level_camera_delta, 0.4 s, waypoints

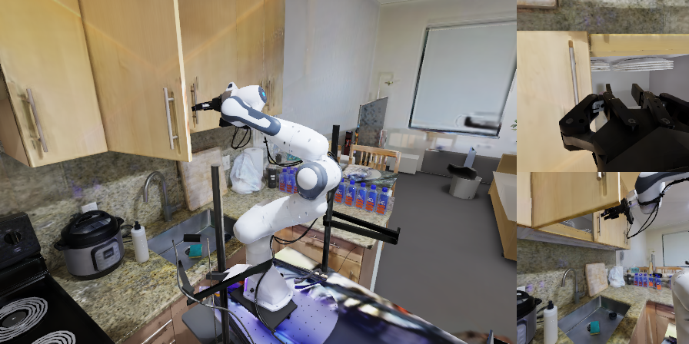R -281 150 1265, -86 21 46, -48 -5 -87, 40. Camera 883, 0 34 94, 100 0 0

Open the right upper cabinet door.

R498484611500516490499
